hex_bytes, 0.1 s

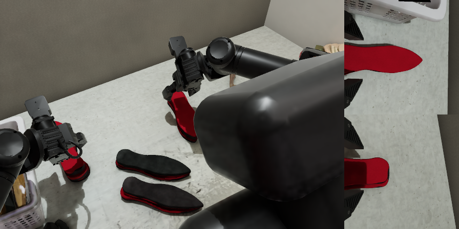R 26 682 733, -15 89 44, 95 0 32, 74. L -324 678 484, -24 88 40, 86 0 51, 71. Camera 766, 0 73 68, 100 0 0

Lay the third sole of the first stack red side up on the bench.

81880F80C7F07FA81A522800800800800800800572
